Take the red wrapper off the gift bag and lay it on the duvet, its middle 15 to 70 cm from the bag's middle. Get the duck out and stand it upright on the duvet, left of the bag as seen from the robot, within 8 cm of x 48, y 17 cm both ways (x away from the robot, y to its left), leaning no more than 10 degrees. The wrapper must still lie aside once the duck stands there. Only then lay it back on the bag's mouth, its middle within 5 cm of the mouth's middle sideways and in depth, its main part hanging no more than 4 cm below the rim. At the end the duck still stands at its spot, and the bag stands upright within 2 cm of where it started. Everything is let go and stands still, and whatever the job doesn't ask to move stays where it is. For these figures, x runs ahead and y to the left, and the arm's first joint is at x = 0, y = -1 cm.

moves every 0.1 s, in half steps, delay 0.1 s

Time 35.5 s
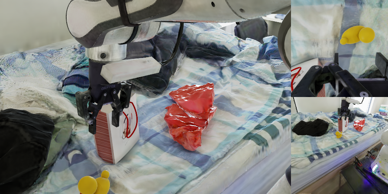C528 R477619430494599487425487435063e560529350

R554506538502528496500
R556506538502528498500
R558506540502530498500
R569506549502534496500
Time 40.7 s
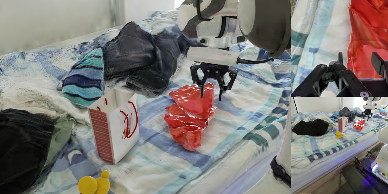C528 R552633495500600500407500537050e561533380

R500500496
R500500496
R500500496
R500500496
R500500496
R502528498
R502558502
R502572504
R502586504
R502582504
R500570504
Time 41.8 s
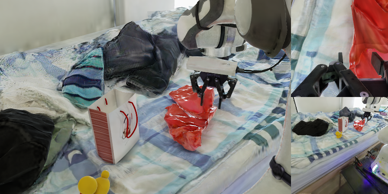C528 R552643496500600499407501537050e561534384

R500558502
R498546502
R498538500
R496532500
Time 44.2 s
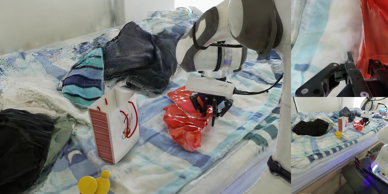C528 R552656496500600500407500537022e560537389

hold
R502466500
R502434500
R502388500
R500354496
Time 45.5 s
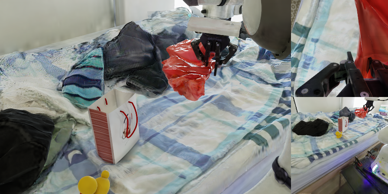C528 R549611496498600502406497535022e562532375

R440448466494508496490
R432466464494510496490
R430476459496510494490
R423480455496510494490
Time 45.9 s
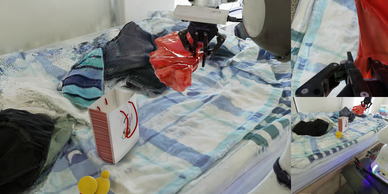C528 R538604493497600502406497535022e561531373

R417480451496510494490
R417482449496512494490
R417482447496512494490
R447486456496510494490
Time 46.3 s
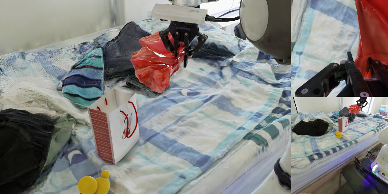C528 R524602488497600501407497536022e559531371

R447486456496510494490
R445488456496510494490
R433486452496512494490
R447488458496510494490
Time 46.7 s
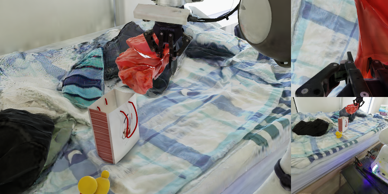C528 R514601484497600501407497537022e558531370

R443486456496510494490
R439486456496510494490
R431484455498512494490
R433508458498510494490
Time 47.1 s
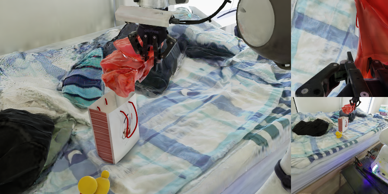C528 R503601479497600501407497538022e557531369

R442528464498510494490
R462536473498510494490
R483548487498510494490
R496550498500510494490
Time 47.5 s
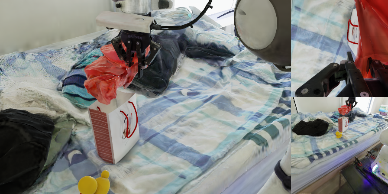C528 R494604473498600499408498539022e555531369

R502546500502508494490
R504540500502508496490
R504532498502508496490
R504524498502508494490
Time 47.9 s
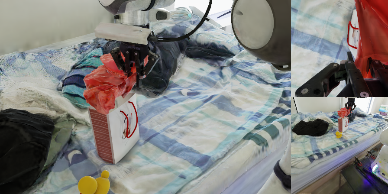C528 R493611473498600499408499539022e555531370

R504516498502508496490
R502514498502506496490
R502516500504506496490
R502518498502506496490
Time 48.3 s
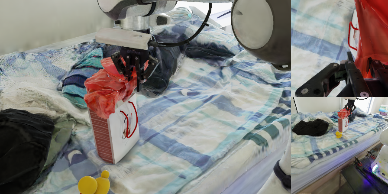C528 R494614473498600499408499539022e555531370

R502518498502506494490
R502512498502506494529
R502506500502506496530
R500502500502506496530
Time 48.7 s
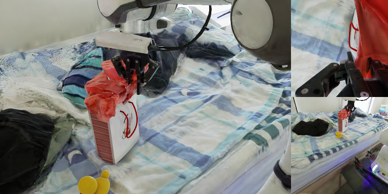C528 R494616473498600499408499540026e554531371

R502502500502506496521
R502502498502506496513
R502502498502506496500
R502500500502504496500
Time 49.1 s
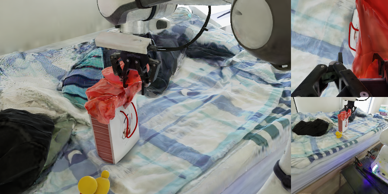C528 R493616473498600499409499541051e554531371

hold
R504498500
R504498500
hold
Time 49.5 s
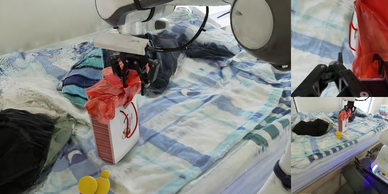C528 R493617473500600500409500542051e554531370

hold
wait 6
R500466498
R500436498
R506394494500500498507
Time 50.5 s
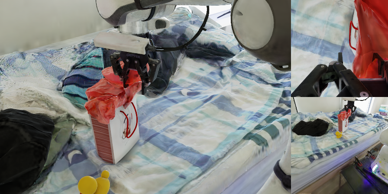C528 R494615473499600500409499542051e555531370

R513362487498500498507
R534352472496500498536
R553354457496500498530
R546400465496498500528
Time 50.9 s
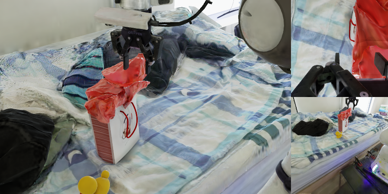C528 R496597471500600502410499543064e556530365

R530444476494496500519
R515480489494496500511
R504500496492494499500
R502506500492494499500
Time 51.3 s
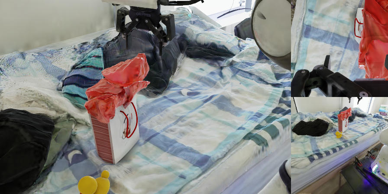C528 R501587467500600504410499544088e558529360

R502504500492494499500
R500502502494496502500
R498498502496498502500
R494494502
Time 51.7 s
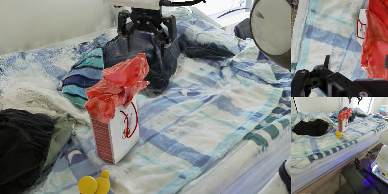C528 R502588467501600501410501543088e558529361

R490494499
R490494497
R494498498
hold
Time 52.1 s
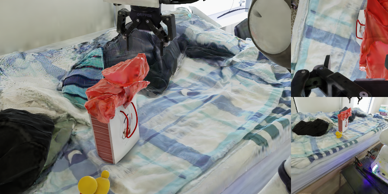C528 R501587467500600500409500542088e558530362

hold
hold
hold
hold
